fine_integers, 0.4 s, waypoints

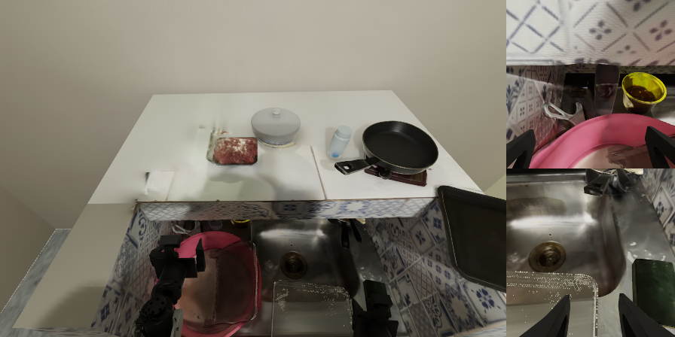R 329 -256 284, 83 -7 -55, -8 -100 0, 40. L 453 256 415, 93 2 -35, 2 -100 0, 89. Base. Camera 159 60 1032, 69 0 -72, 0 -100 0
32914,-25638,28380,27289,-1038,14704,3983,45283,25643,41508,-25729,-210,-17760,8938,0,0,0

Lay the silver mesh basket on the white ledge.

27198,-25670,20429,28023,-1678,13037,4004,45282,25645,41492,-25732,-211,-17757,8938,-1,4,0
